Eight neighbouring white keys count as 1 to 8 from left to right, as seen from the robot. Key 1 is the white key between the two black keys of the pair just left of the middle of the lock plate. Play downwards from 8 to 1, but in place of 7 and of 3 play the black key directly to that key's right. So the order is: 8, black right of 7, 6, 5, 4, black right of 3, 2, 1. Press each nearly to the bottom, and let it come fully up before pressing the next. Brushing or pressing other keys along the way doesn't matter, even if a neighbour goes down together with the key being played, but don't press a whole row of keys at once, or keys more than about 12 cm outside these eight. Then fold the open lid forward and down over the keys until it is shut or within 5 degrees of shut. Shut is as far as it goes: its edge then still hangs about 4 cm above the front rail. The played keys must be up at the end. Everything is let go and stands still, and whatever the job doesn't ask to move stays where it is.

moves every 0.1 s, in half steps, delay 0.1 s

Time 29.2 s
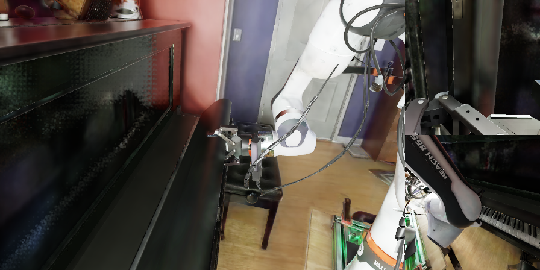C526 R512608448403521514479402503087e589489381

R535564500495500478500
R535564500496500479500
R537566501496502480500
R537568501496502480500
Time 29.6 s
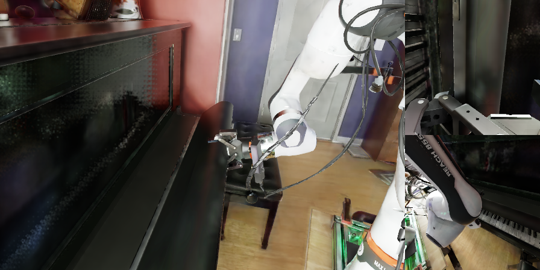C526 R514613447405529514471404504087e588490381

R536568503497502483500
R534566502497502483500
R531562503498500486500
R529556504499500488500
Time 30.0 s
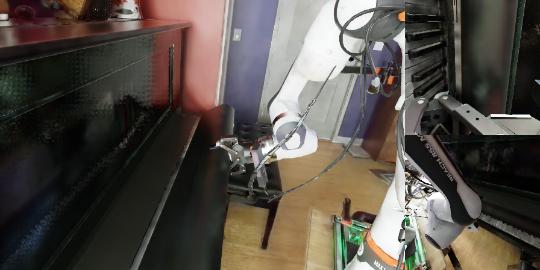C526 R517619447408535514465406506087e587491382

R525548507500500491500
R523544508
R520540509
R520538509
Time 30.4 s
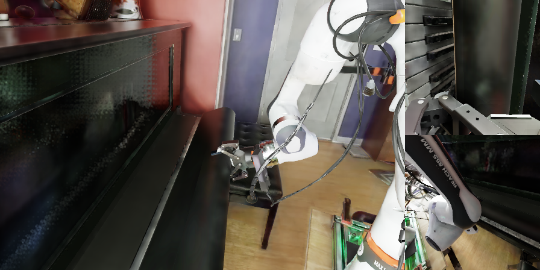C526 R519625446409539513462408507087e585492384

R522536510
R521534512
R521532512
R523530512505502504500
